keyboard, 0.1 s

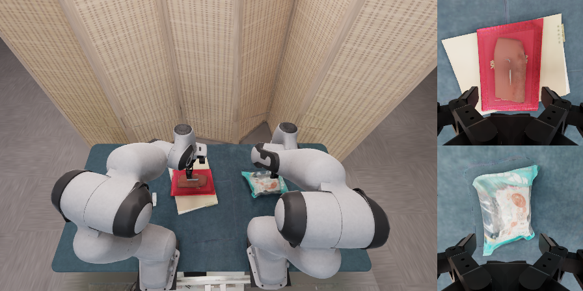R 268 969 525, 0 100 -1, 5 -1 -100, 85. L -133 993 535, 0 100 0, 3 0 -100, 85. Camera 1159, 1 82 57, 100 -1 0

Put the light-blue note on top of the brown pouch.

L> r3
